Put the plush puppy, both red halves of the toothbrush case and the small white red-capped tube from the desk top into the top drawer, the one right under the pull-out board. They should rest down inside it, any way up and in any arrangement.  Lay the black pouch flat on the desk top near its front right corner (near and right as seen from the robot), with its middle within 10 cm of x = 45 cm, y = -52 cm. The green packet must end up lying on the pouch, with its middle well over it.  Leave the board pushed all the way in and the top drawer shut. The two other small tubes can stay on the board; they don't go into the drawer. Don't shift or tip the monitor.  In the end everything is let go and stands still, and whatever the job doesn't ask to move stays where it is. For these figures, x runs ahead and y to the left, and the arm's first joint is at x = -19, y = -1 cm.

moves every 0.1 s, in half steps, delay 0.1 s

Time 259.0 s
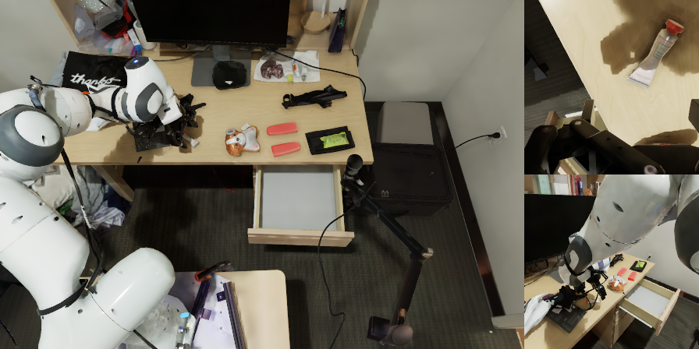C563 R434757417526596492532499595088e387633325

R452506534494498495500
R457506527492498497500
R459506524494498498500
R460506523494498498500
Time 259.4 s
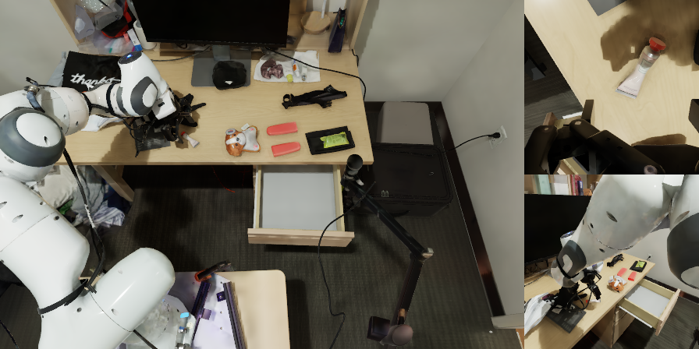C563 R431757421528596492533499595088e386637326

R461506521494498498500
R460506520494498498500
R462508517493496500500
R468508513494496501500
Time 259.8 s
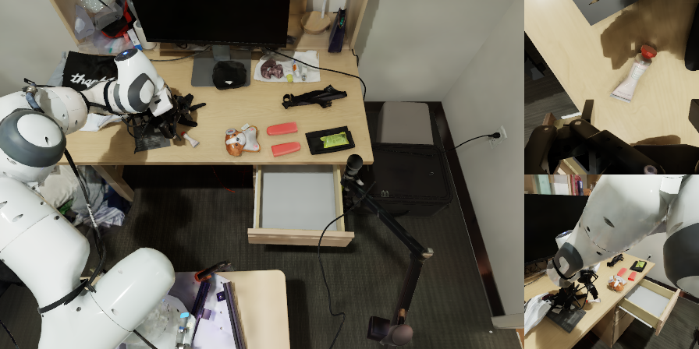C563 R430757423530595491533498594088e386638326

R470508510494496501500
R472508507494496501500
R474508505494498501500
R472508504493498502500
